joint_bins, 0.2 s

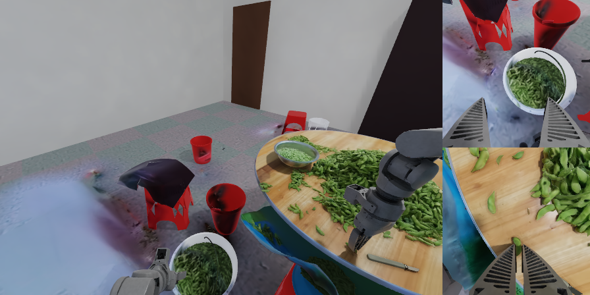R joints 76 -69 -155 -99 107 -58 -7, 400 -427 25, 1 0 -100, 28 -96 0, 11. L joints 67 1 0 -103 1 55 1, 435 249 -223, 50 4 -87, 0 -100 -4, 118. Base. Camera 44 25 624, 87 0 -50, 0 -100 -1

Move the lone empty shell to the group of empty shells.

136 126 127 126 129 121 127 22 128 128 128 128 128 128 128 252 128 128 128
